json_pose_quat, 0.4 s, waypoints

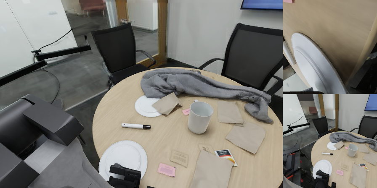R 216 -162 1, 37 63 -68, -55 -45 -71, 74. Camera 239 -413 535, 35 70 -62, 86 -50 -8
{"arm": {"position": [0.216, -0.162, 0.001], "rotation": [0.393, -0.850, 0.346, -0.055], "gripper": 0.074}}

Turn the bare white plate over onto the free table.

{"arm": {"position": [0.215, -0.163, 0.003], "rotation": [0.396, -0.850, 0.343, -0.050], "gripper": 0.018}}
